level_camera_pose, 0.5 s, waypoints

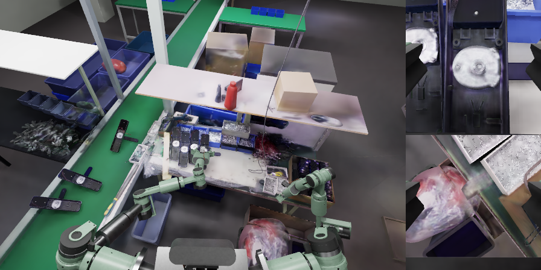R 474 1119 503, 0 96 27, 78 -17 60, 75. L 23 1148 815, 10 57 81, 99 0 -12, 73. Camera 1244, 1 77 63, 100 -2 0
R618780376500596527578483560075 L506787454510557581599500488073

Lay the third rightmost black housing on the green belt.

L507790455510557581599501488075
